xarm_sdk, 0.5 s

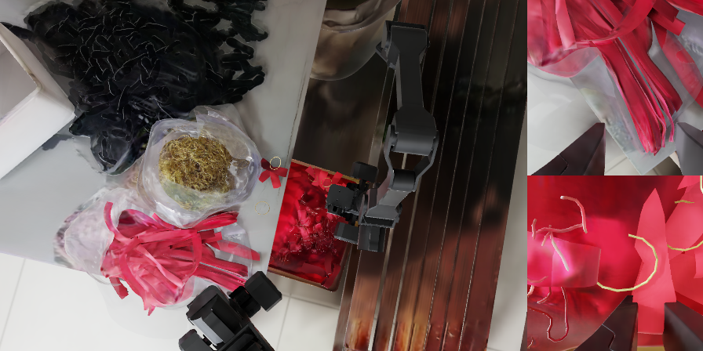R 10 -47 -195, 28 -3 -96, -4 -100 2, 8. L 228 216 189, 32 -24 -92, -59 -81 1, 31. Camera 182 84 1322, 2 -10 -99, -97 -23 0
right.set_servo_cartesian([10.4, -46.5, -195.4, 179.0, -16.3, -1.9])
right.set_gripper_position(78)
left.set_servo_cartesian([227.7, 215.6, 188.6, 179.7, -23.3, -35.7])
left.set_gripper_position(306)

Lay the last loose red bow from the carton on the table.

right.set_servo_cartesian([-4.4, -56.0, -176.2, 179.0, -16.2, -2.0])
right.set_gripper_position(0)
left.set_servo_cartesian([227.8, 215.6, 188.7, 179.7, -23.3, -35.7])
left.set_gripper_position(308)
